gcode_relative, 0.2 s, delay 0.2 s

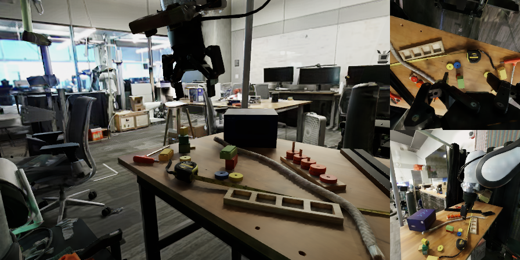R 413 107 213, 11 -4 -99, -22 97 -6, 80. Camera 61 -304 257, 63 75 -21, 76 -65 -3

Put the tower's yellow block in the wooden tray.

G91 G1 X23.4 Y40.3 Z-11.8 A0.3 B0.9 C2.2 S80.2
